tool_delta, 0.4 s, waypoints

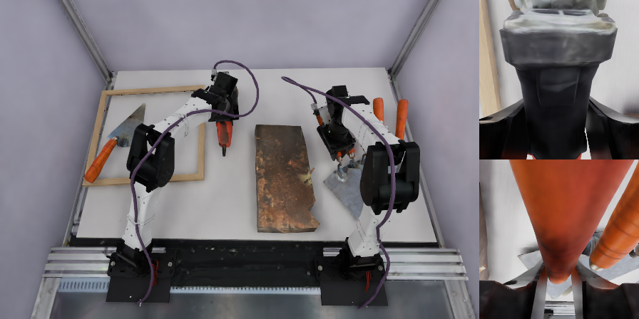R 288 889 482, 9 99 13, 94 -12 33, 26. L -80 900 651, 5 80 60, 100 -7 2, 54. Camera 964, -3 88 47, 100 3 0

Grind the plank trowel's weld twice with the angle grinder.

R502498509502499498474 L480501527502494500460
